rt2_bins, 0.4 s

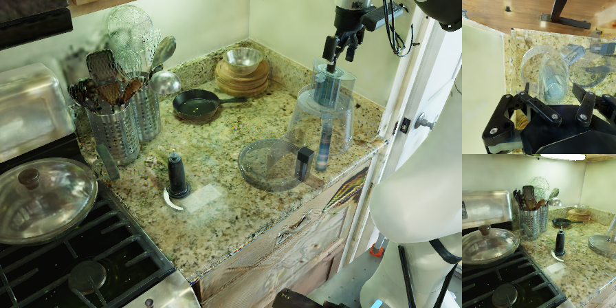R 462 -289 255, -1 1 -100, -13 99 1, 85. Camera -137 531 797, 60 -45 -66, -60 -80 0

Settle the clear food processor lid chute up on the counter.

0 121 163 142 128 127 74 7
